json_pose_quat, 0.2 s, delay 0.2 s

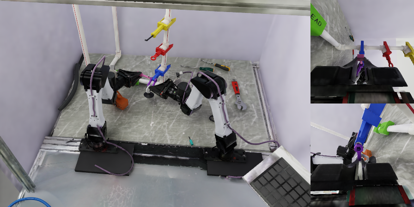R 315 73 131, 56 83 6, 38 -19 -90, 10. L 392 156 151, 82 -58 0, 0 0 100, 19. Camera -740 -45 1165, 67 7 -74, 9 -100 -1
{"right": {"position": [0.315, 0.073, 0.131], "rotation": [0.633, -0.684, 0.052, -0.360], "gripper": 0.010}, "left": {"position": [0.392, 0.156, 0.151], "rotation": [0.628, 0.628, 0.324, 0.327], "gripper": 0.019}}

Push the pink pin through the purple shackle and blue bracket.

{"right": {"position": [0.314, 0.073, 0.131], "rotation": [0.633, -0.683, 0.051, -0.360], "gripper": 0.000}, "left": {"gripper": 0.000}}
